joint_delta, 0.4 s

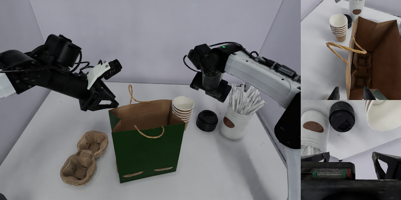R joints 31 119 119 -71 27 63, 439 -223 210, 47 -25 -85, 56 82 7, 87. L joints -35 80 82 -46 25 19, 267 120 306, 28 -72 -64, -92 -39 4, 32. Camera -149 14 676, 75 -1 -66, 2 -100 3

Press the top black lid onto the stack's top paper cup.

R477605610418511564501 L500500500500500500499
